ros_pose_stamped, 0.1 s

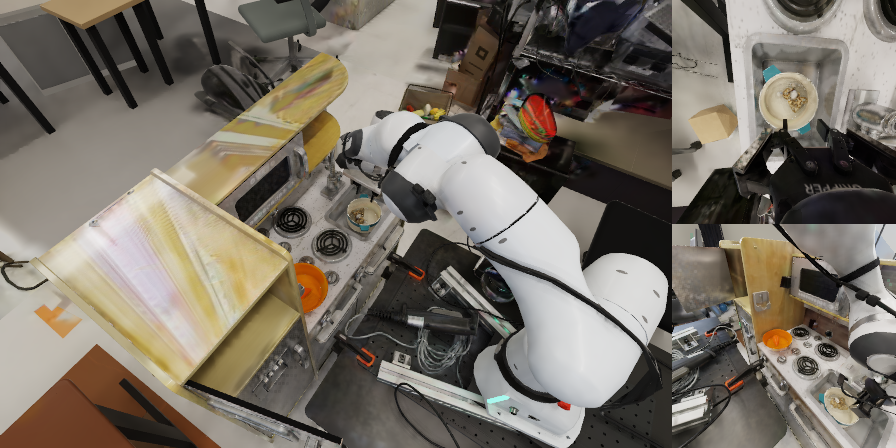R 593 -345 41, 8 9 -99, 99 7 9, 56. Camera 197 365 1027, 34 -46 -82, -81 -59 0
pose: {position: {x: 0.5930, y: -0.3454, z: 0.0409}, orientation: {x: -0.679, y: -0.731, z: -0.060, w: 0.002}}
gripper: {position: 0.0556}

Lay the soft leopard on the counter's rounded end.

pose: {position: {x: 0.5821, y: -0.3275, z: 0.0567}, orientation: {x: -0.800, y: -0.597, z: -0.058, w: 0.004}}
gripper: {position: 0.0550}
